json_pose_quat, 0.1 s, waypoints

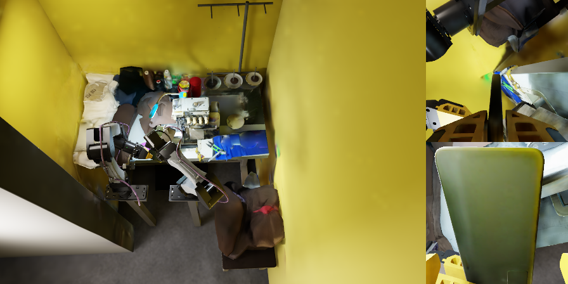R 194 -22 144, 58 22 -78, -20 -89 -40, 91. L 160 41 84, -23 -88 -42, 57 22 -79, 10. Camera -442 -283 1421, 45 1 -89, 1 -100 -1
{"right": {"position": [0.194, -0.022, 0.144], "rotation": [0.166, -0.930, 0.159, -0.285], "gripper": 0.091}, "left": {"position": [0.160, 0.041, 0.084], "rotation": [0.070, 0.317, 0.779, -0.536], "gripper": 0.010}}

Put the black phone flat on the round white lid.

{"right": {"position": [0.202, -0.015, 0.135], "rotation": [0.163, -0.934, 0.140, -0.285], "gripper": 0.092}, "left": {"position": [0.160, 0.042, 0.083], "rotation": [0.070, 0.322, 0.779, -0.534], "gripper": 0.000}}
